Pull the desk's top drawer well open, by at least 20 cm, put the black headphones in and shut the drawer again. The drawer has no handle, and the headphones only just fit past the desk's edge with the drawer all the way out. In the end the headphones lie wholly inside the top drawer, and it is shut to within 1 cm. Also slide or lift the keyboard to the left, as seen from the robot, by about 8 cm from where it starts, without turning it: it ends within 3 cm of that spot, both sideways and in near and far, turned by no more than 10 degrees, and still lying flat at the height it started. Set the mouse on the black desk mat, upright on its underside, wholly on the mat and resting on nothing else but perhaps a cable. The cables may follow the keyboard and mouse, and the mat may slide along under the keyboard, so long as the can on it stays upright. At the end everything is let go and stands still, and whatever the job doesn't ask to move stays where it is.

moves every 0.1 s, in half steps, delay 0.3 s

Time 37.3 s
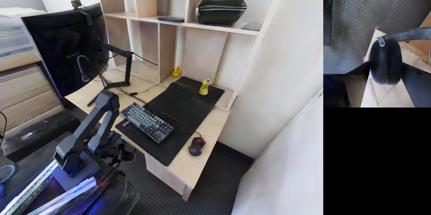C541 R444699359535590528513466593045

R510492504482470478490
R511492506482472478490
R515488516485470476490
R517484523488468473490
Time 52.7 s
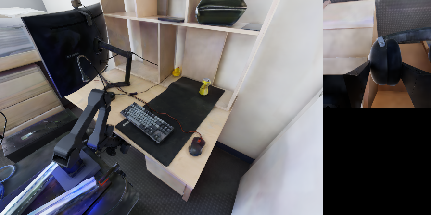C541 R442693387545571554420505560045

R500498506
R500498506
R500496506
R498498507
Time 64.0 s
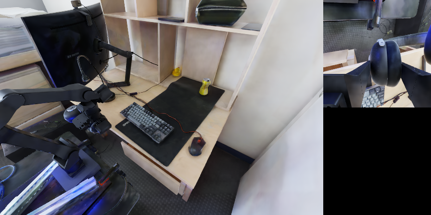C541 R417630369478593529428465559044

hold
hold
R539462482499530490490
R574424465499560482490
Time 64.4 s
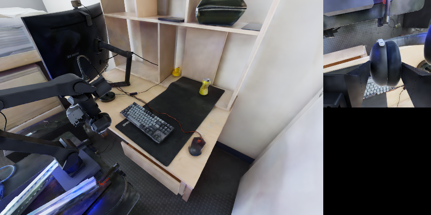C541 R425621362489596526432474569044

R602408477510588479490
R608418497520596483490
R608430521531598492490
R608444532537596498490
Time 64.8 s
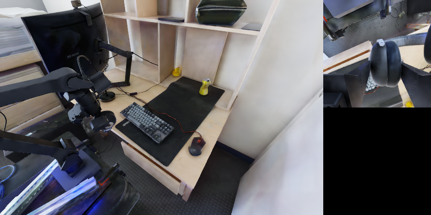C541 R435612358504596527451478584044

R608458546547592505490
R608466552551590510490
R611474557556586515490
R613478560562582518490
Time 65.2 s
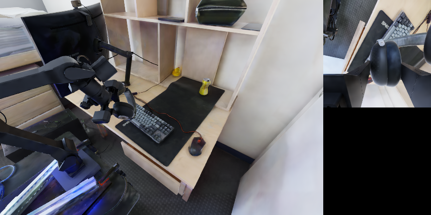C541 R456599362529589535512461591044

R613486560566578520490
R613490560569576523490
R613496560572570526490
R613498560574566528490
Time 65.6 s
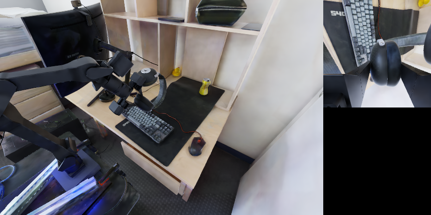C541 R479596373545578544562438547044

R608514560577560531490
R602522560580556534490
R591546563578548538490
R584562561576542541490
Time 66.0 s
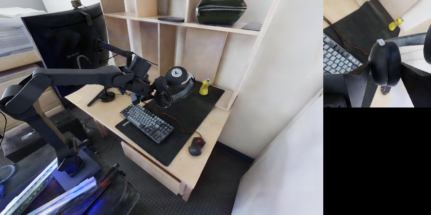C541 R501598385556564553581445480044

R563586556557530534490
R546596550542518523490
R525586532521508510490
R508574520508504503490
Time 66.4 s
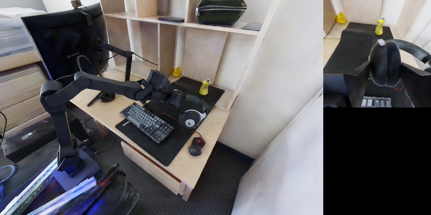C541 R517610398561551561574491434044

R501552510
R500544506
R500540506
R500540503
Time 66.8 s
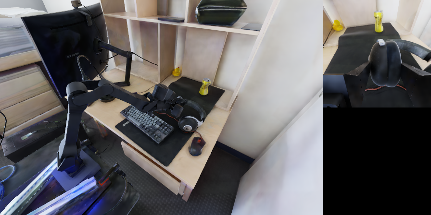C541 R521627404561546564570505429044

R500538503
R500534503
R501520501
R501510499
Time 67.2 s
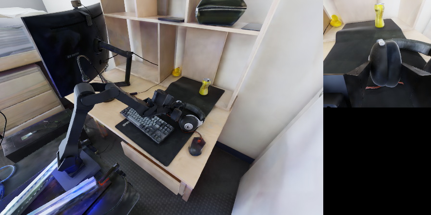C541 R520635405561546564571505429044

R502508496
R502506496
R502506496
R502504496
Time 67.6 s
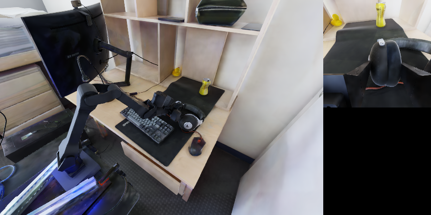C541 R520637407561545565571505430044

R502504496
R503502497
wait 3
R501502499499500501532
R500502497499500501532
R500502497500500500530
R499498501500500500509
R498496504
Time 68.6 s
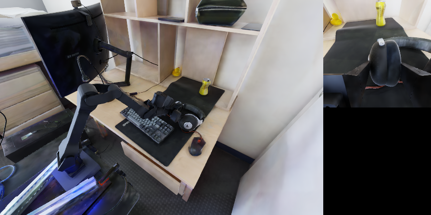C541 R520638406561546564571505429056

hold
R500494503
hold
hold
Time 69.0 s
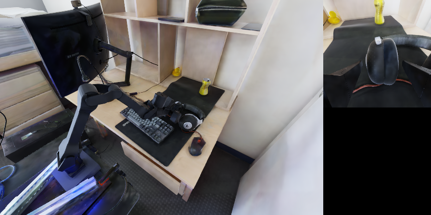C541 R520639406561547564570505429076

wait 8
R489486488
R481472477
R460448458
R447432445
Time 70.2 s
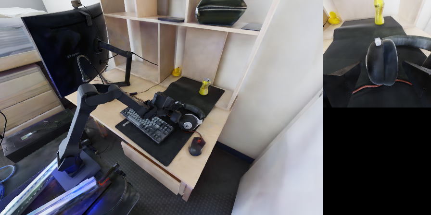C541 R520638405561547564570505429076

R458434421504508504509
R474446403507516510509
R511486384514530520506
R541516375522540526500
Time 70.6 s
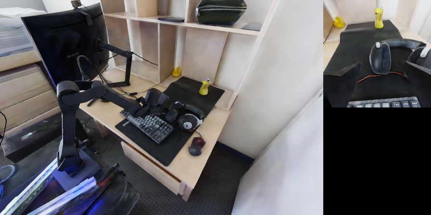C541 R513627397562546563569505428078

R547534369526546527500
R541536369525548526500
R530540369525548526500
R525542368526548525500
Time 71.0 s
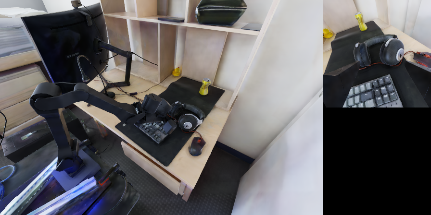C541 R516624373569549554550522416086

R515546366528550523500
R507548366531550523500
R491562375535548528500
R481574385539548529500
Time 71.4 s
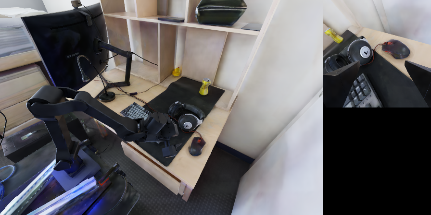C541 R522631347576553537513543411086

R472580416540540531500
R469580444540532528500
R471568473535520522500
R473556484529516519500
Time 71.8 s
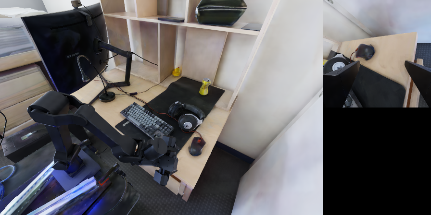C541 R520644323576560524474562426086

R485530495517508512500
R494510500507502504500
R500500500
hold
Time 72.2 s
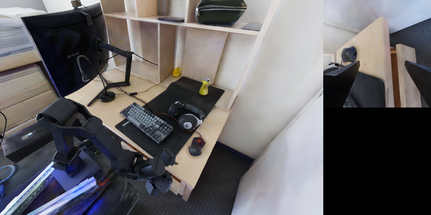C541 R514655317571565527454571447086

hold
hold
hold
hold
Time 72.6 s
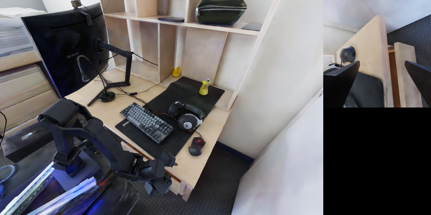C541 R514656317570565528454572448086

hold
R505504514497494500500
R511508529497490500500
R515508536497488500500
R515508533499488499500
R514510529499492499500
R511512523500494500500
R510510519501496501500
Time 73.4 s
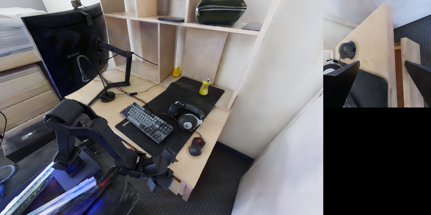C541 R515658323568566532457571444086

R507510513500496503500
R505510511
R505510514
R504512513501498501500
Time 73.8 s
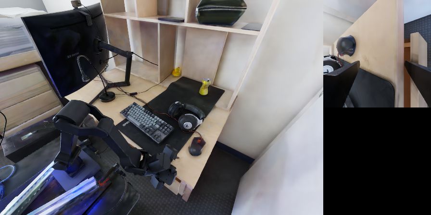C541 R517660327567566534460571442086

R505510511
R503506503501502501500
R501502499504508502500
R502500493506512503500
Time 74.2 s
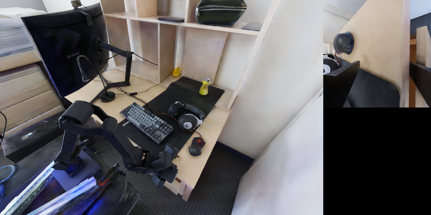C541 R518662330565567536460570441086

R500500492506514503500
R500500492507512502500
R497500494507512502500
R499500490507514502500
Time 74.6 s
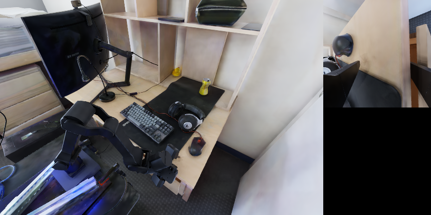C541 R518662330566567534456571445086

R497500489507514502500
R496502487507516504500
R497502486506516503500
R496502484508518503500
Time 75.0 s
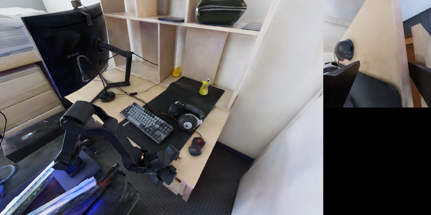C541 R519662329569565532452574452086

R493504481508518503500
R492504480508518503500
R492504480508520503500
R491504476510520504500
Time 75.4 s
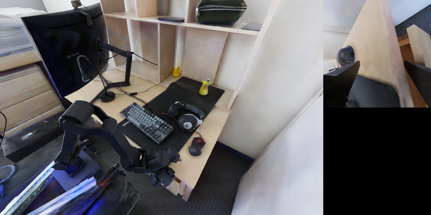C541 R519661326571564528447575461086

R489504471508522503500
R489504469507518502500
R488508470507518504500
R489506469504514504500
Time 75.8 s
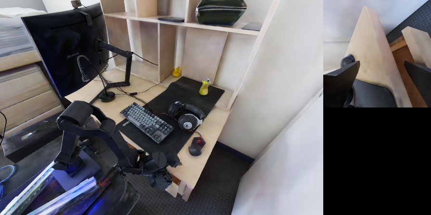C541 R518661322574564522442577473085

R488506467501512504500
R489508469498508507500
R491508473496506510500
R495506483496506507500
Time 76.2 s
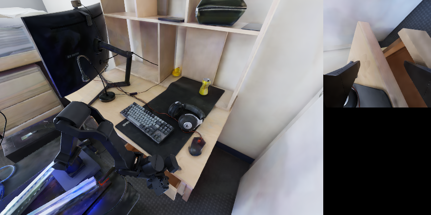C541 R517661318575563518439577483085

R497504491
R497506494
R497504497
R497506497
